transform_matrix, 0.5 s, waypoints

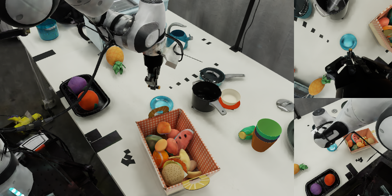R 586 -48 105, 1 -4 -100, -90 -45 1, 14. Camera 56 -538 770, 50 49 -71, 70 -71 0
matrix: 0.445 -0.895 0.011 0.586 -0.895 -0.445 -0.037 -0.048 0.038 0.007 -0.999 0.105; gripper: 0.014

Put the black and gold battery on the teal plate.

matrix: 0.464 -0.886 -0.001 0.599 -0.886 -0.464 -0.003 -0.081 0.002 0.002 -1.000 0.031; gripper: 0.000
